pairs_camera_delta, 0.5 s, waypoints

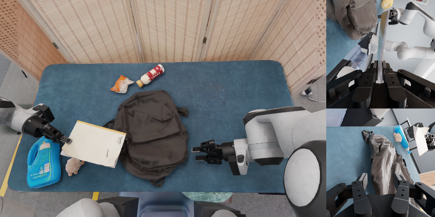R 147 196 753, -89 19 41, -40 -74 -54, 49. L -376 128 687, 91 41 -5, 21 -57 -80, 7. Camera 856, -4 -41 -91

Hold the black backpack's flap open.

R: position x=-3 y=+3 z=+9 rotation rx=+0.3 ry=+0.2 rz=+0.2 | L: position x=-52 y=+18 z=-11 rotation rx=-1.7 ry=-4.2 rz=-1.5 grip=-7
